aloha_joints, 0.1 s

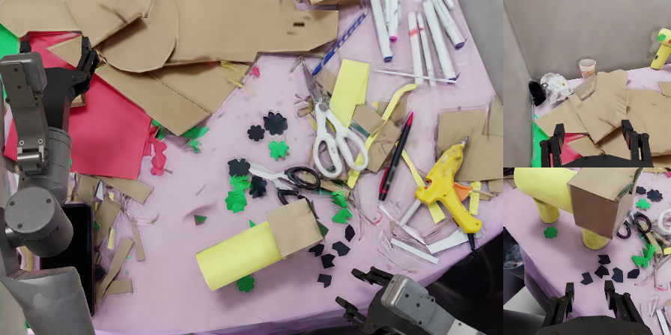R joints -62 10 1 -124 -15 1 34, 177 -104 68, 58 57 -58, 71 -71 0, 39. L joints -1 7 0 -103 -6 30 -9, 570 218 204, 95 -15 -27, -16 -99 0, 72. Camera 172 45 1039, 21 -5 -98, -22 -97 0
[-0.010, 0.129, -0.004, -1.798, -0.104, 0.515, -0.151, 1.00, -1.079, 0.178, 0.016, -2.159, -0.269, 0.022, 0.585, 0.53]

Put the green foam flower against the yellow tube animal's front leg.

[-0.010, 0.129, -0.004, -1.798, -0.104, 0.515, -0.151, 1.00, -1.028, 0.124, -0.097, -2.141, -0.360, 0.067, 0.532, 0.52]
